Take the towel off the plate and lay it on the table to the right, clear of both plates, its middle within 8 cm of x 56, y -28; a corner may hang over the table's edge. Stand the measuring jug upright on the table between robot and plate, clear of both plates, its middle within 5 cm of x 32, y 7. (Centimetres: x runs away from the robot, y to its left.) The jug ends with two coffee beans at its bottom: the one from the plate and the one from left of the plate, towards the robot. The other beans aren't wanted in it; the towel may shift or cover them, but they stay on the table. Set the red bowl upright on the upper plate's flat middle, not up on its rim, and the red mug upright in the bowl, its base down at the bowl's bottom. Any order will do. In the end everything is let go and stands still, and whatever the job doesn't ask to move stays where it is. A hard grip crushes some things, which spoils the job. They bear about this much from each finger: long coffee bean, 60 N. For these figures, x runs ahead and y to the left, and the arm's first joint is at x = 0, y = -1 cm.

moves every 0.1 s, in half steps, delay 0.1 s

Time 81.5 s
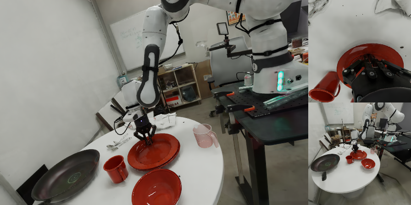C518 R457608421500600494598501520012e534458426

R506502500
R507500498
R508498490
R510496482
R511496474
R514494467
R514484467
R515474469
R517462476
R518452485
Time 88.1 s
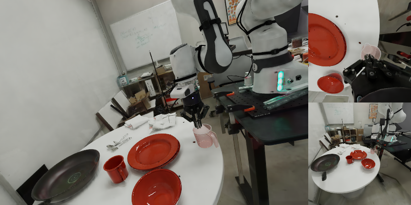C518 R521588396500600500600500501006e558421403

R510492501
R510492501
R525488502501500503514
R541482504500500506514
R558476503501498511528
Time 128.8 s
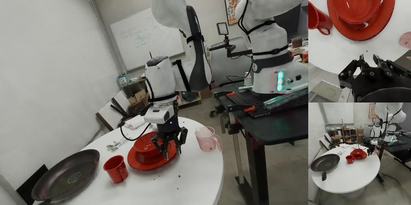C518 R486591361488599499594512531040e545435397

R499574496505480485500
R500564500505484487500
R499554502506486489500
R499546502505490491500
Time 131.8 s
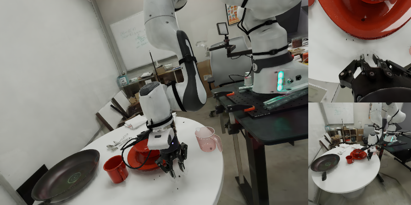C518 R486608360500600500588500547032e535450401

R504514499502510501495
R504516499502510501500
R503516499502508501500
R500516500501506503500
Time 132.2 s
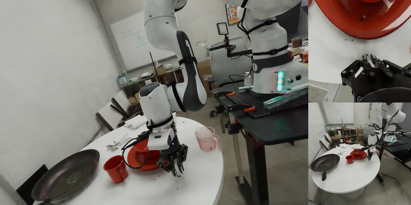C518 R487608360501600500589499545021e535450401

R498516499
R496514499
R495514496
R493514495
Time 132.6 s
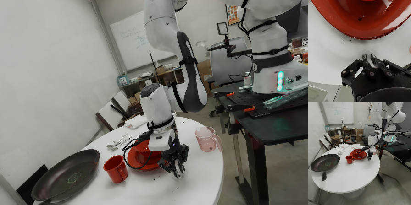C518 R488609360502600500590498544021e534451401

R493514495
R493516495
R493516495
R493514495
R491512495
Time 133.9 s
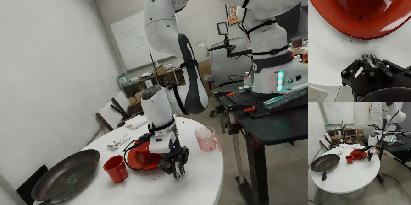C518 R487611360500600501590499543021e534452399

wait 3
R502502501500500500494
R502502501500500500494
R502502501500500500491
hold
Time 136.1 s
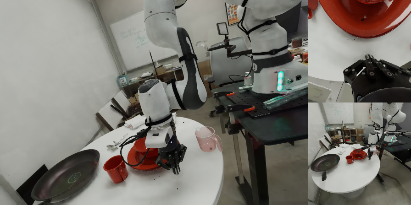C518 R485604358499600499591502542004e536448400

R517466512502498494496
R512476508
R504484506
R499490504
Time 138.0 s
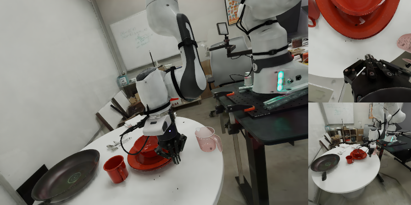C518 R489595362502600500594498534004e542438403

R592406570501546503496
R593424568501544504496
R594448564499542504496
R593464562498540506496
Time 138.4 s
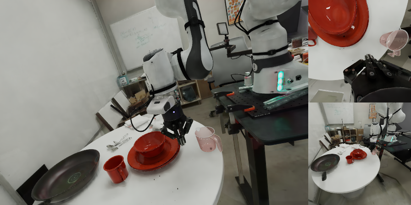C518 R500584371503600501599497514004e552426405

R592476564498540506496
R570480548498532506496
R568484547498532506496
R568488549498534506496
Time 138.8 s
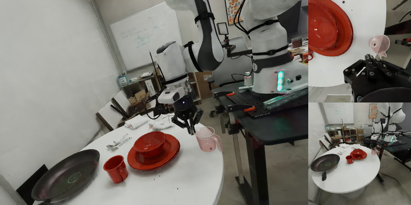C518 R511583379503600501600497498004e558421406

R571492552497536508496
R560518540499528508496
R547536525500518506496
R530536506498510506496
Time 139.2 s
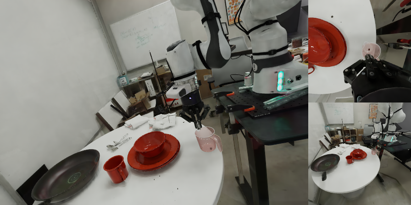C518 R520584388502600501598498482004e560420406

R515544493497506503496
R505548491497504503496
R501548492497504503496
R494542492
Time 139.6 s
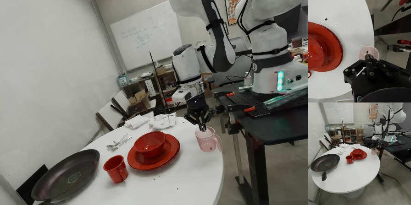C518 R524590389502600502598498479004e556423401

R494538492
R494532492
R494526494
R494524492
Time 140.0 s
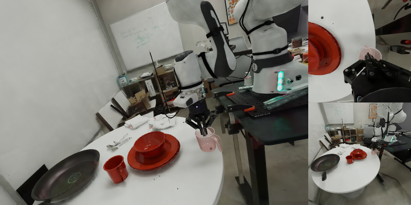C518 R524595389502600502598498479004e552428397

R494522492
R494522492
R496518492
R496514492496502505514
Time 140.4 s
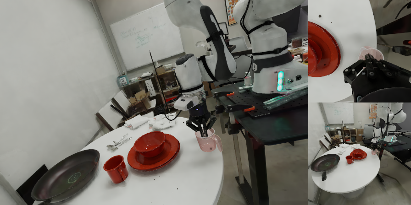C518 R524598389502600502598498479004e549430395

R496510492496502505508
R496506492497502503507
R497502490
R496500492
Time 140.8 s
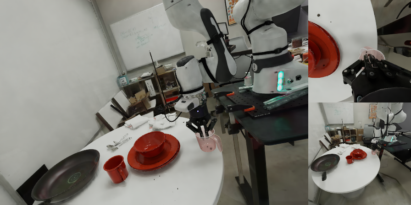C518 R524599389502600502598499479011e548432394

R497500490
R499500491
R500500494
hold
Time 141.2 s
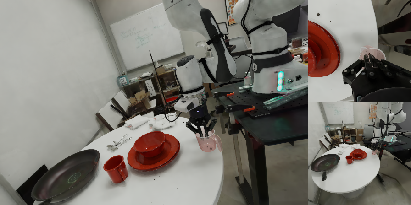C518 R523599388501600501598499478011e548432394

hold
hold
hold
hold
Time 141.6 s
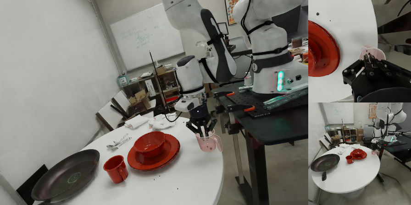C518 R523599388501600500598499478011e548432395

R499472502
R499444502
R497400501
R500358506
R474368514503508499500
R452392530504516499500
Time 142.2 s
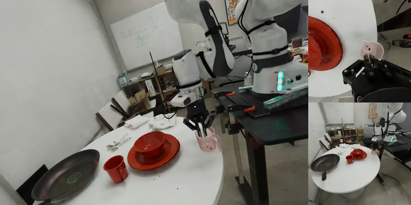C518 R520590384500600498597499477011e553426401

R440428532505520498500
R435464522504522495509
R425488510500522494509
R415500507501524492506
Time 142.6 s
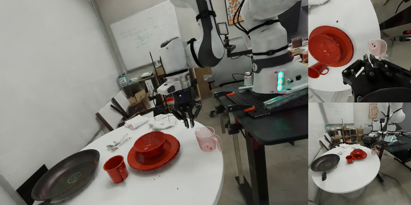C518 R510579388498600499594502466017e562418409

R435506503499518491500
R434512502499520491504
R430514501497522490500
R417512501497526490500
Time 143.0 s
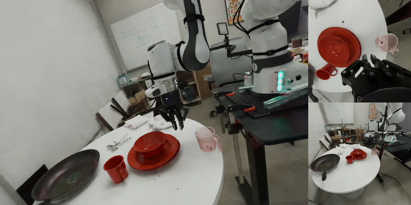C518 R498579389498600499590501457022e559421409

R434510500498520493500
R429510497498522493500
R427510496497524490500
R416510498497528490500
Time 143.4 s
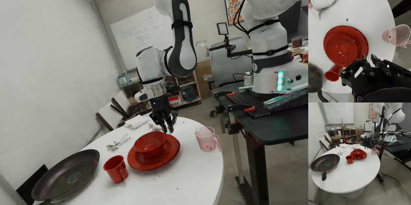C518 R488580389498600499586501449024e554425410

R432508495497522490500
R429510492496522492508
R427510492496524492508
R416510492497526490506
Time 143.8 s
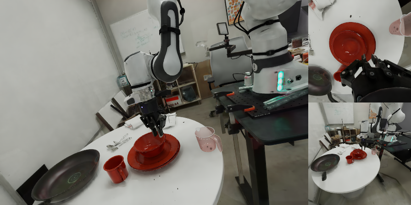C518 R475581390499600498578500438030e549430411

R432508494497522490500
R428508494497522490500
R424510495496524492500
R413510495496528492500
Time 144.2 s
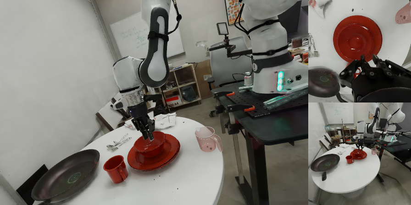C518 R465582390499600497572499430033e545435411

R430508495496522492500
R426510493497522490508
R422510494497524490508
R411510495496526492506
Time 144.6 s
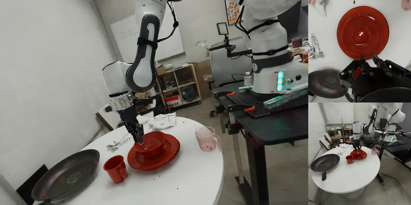C518 R452583390499600497562498422038e539442410

R428508494496520492500
R424510493496522492500
R420510491494524492500
R412508493494526492500e462584493
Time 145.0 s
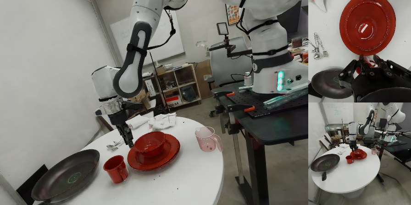C518 R440584391499600497553498415041e535450408

R425506491494522492500
R431508491494520494509
R440508490494518494509
R446506490494516494506
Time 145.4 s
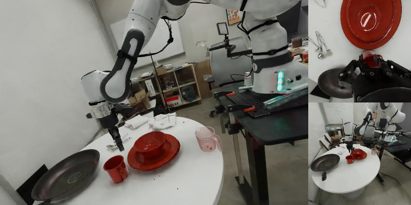C518 R429585391499600497544498410047e531458407

R455504491492514493500
R463502491494512494500
R469500491494510494500
R475500491494508494500
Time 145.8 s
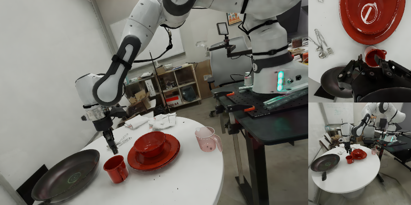C518 R423586391499600497538497408049e529466407

R478498490494508494500
R480498491494508494500
R482498492494508494500
R487498494494506494500
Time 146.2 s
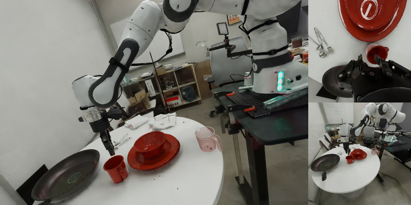C518 R419586391499600497535497406049e528470406

R494498494494504494500
R498496493494502494500
R503494492494502492500
R505494493494502492500
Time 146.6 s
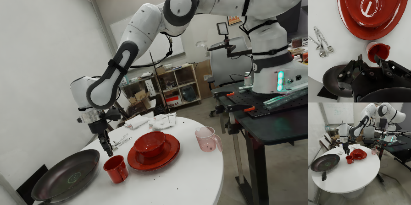C518 R417587391499600497534497406049e527473405

R502494494496500494500
R501496496
hold
hold
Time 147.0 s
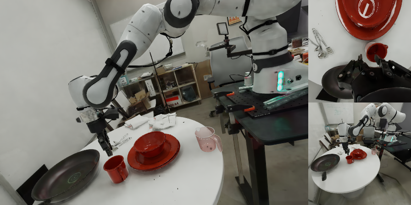C518 R418586390502600495532494405049e527474405

hold
hold
hold
hold
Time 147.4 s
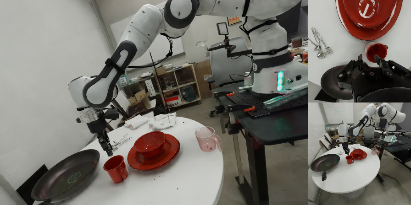C518 R418586390502600494533494406049e527475405

hold
R496516499
R493534495
R493550495
R494562494
R495554496
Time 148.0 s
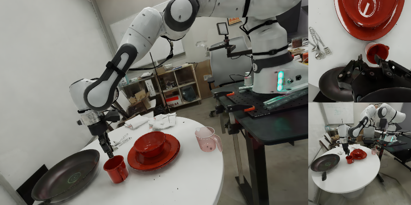C518 R418590389503600494533494406049e527478405

R495544496
R492526499
R492516499
R489508501
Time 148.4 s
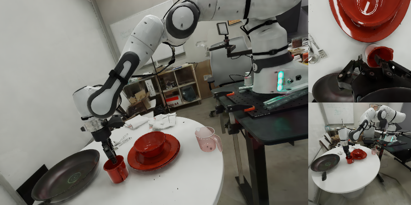C518 R419596389504600494533493406049e526483404

R491506501
R489504501501500504460
R491504501501500504460
R492504499501500504460
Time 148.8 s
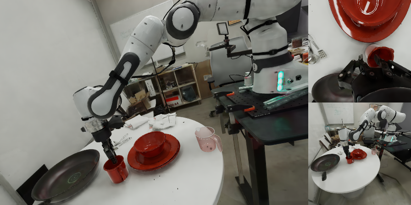C518 R419597389504600494533493406041e526484404

R492504499501500504463
R492504499501500504472
R494504500499500504482
R496502501499500502491
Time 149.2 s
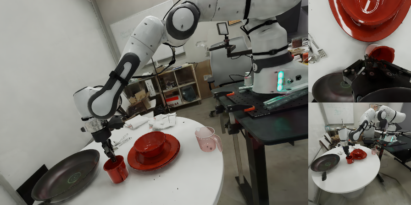C518 R418597389503600494533494406007e526484404

R498502499500500500495
R498502499500500500495
R498502499500500500495
hold
